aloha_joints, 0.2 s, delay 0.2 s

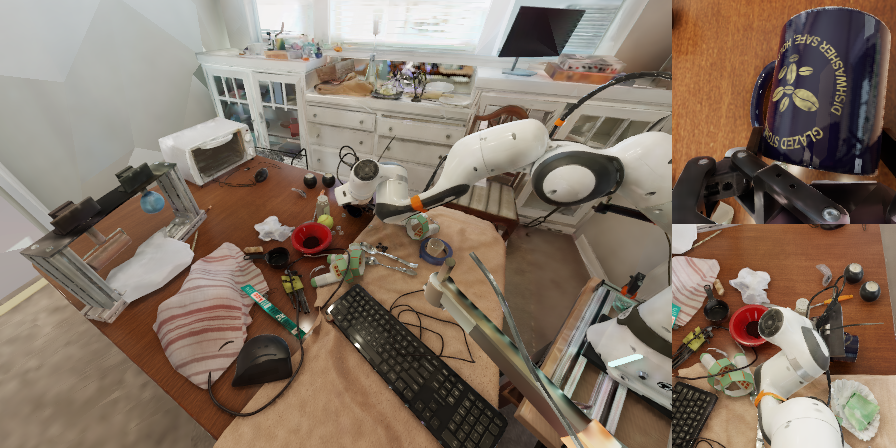R joints 9 65 12 -61 -56 135 -62, 830 162 37, 44 -33 -84, -86 -42 -28, 88. Camera 255 718 677, 58 -45 -68, -62 -79 0
[0.152, 1.127, 0.216, -1.057, -0.983, 2.351, -1.090, 1.00]

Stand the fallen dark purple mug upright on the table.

[0.313, 1.167, 0.050, -1.019, -1.110, 2.221, -0.869, 1.00]
